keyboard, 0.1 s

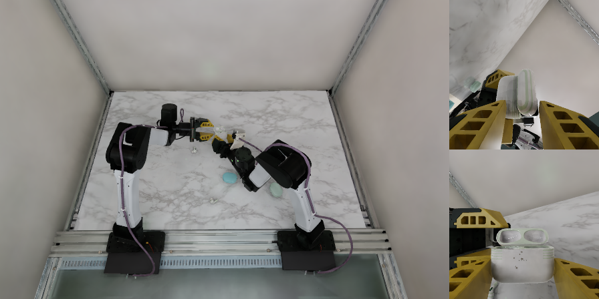R -7 856 569, -47 8 88, 81 43 40, 59. L -49 845 596, 99 15 8, 7 -77 63, 33. Camera 951, 0 86 51, 100 -1 0

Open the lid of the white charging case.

R> x5 L> x1
